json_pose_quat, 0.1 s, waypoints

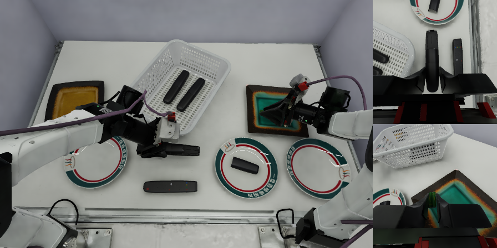R 392 -276 64, 54 79 -28, 78 -60 -17, 19. L 253 59 82, -6 -75 -66, -100 9 0, 35. Camera 1 5 707, 47 -1 -88, -2 -100 1
{"right": {"position": [0.392, -0.276, 0.064], "rotation": [0.327, -0.738, -0.307, -0.504], "gripper": 0.019}, "left": {"position": [0.253, 0.059, 0.082], "rotation": [0.301, 0.615, -0.673, 0.278], "gripper": 0.035}}

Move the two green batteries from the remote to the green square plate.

{"right": {"position": [0.428, -0.321, 0.066], "rotation": [0.270, -0.708, -0.333, -0.561], "gripper": 0.005}, "left": {"position": [0.252, 0.059, 0.082], "rotation": [0.302, 0.616, -0.674, 0.275], "gripper": 0.001}}
